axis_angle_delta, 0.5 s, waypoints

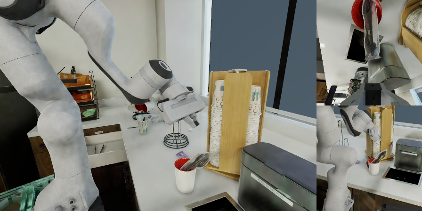R 385 -229 295, 10 -69 -72, 99 11 3, 0. Camera -14 -582 506, 55 80 -26, 82 -58 -4

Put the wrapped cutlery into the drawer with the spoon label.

position: 0.7 1.7 -5.4; rotation: 0.25 0.87 0.42 1.3; gripper: 3.6
